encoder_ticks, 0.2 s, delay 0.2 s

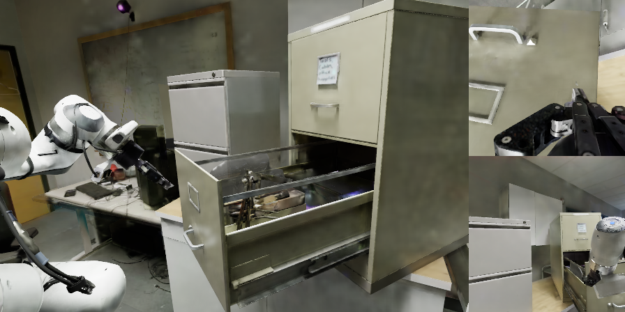R joints 32 -55 3 -149 -41 97 72, 329 25 329, 45 -51 -73, 60 78 -18, 0. Camera -168 -551 589, 81 54 -24, 54 -84 -5
2415,1426,2083,353,1582,3157,2868,0

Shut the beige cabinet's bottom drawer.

2414,1388,2086,304,1591,3144,2877,0
